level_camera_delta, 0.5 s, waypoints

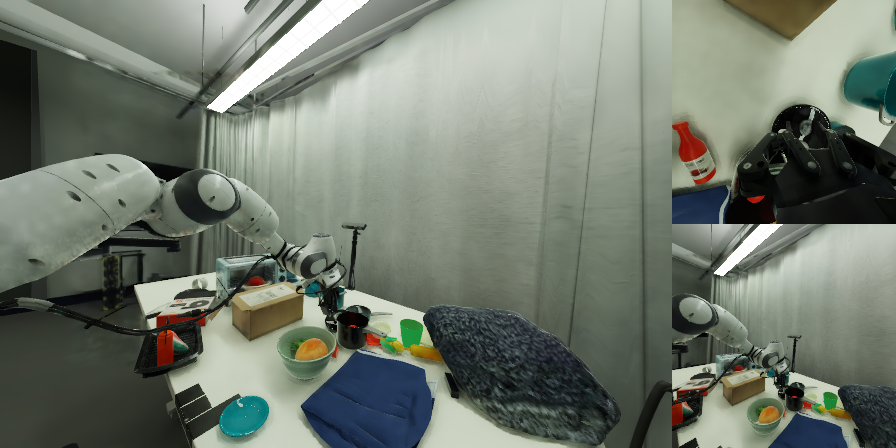R 0 398 838, 14 96 25, 36 -29 89, 46. Camera 449, 0 4 100, 100 -3 0

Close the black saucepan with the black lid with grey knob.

R508506508500502497455
